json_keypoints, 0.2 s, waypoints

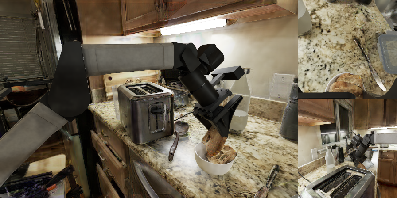R 547 -186 116, 49 -40 -77, -43 -89 18, 58. Camera 171 -364 341, 58 76 -30, 79 -61 -3
{"arm": {"points": [488.2, -137.9, 208.7, 564.1, -151.2, 108.7, 530.8, -220.3, 123.1]}}

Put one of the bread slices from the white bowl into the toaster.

{"arm": {"points": [468.8, -128.5, 276.0, 562.2, -143.8, 193.0, 530.0, -211.7, 204.0]}}
